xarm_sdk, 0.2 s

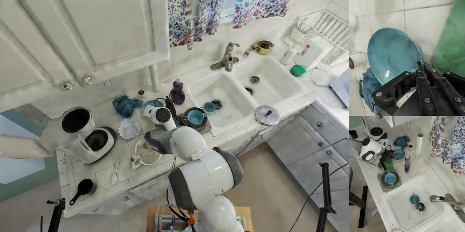R 624 268 234, 47 20 -86, -78 -36 -51, 3. Camera 67 134 1205, 51 2 -86, 2 -100 -1
arm.set_servo_cartesian([623.7, 268.3, 233.9, -149.5, -0.6, -65.5])
arm.set_gripper_position(34)

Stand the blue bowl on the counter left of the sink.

arm.set_servo_cartesian([620.8, 273.6, 232.9, -149.4, -0.4, -65.9])
arm.set_gripper_position(23)
